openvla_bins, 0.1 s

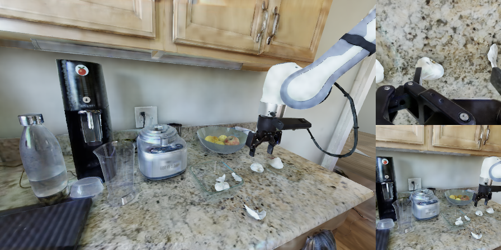R 300 124 568, -4 95 30, -95 6 -29, 88. Camera 389, 5 -95 -31

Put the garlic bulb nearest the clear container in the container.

134 128 132 128 128 128 255
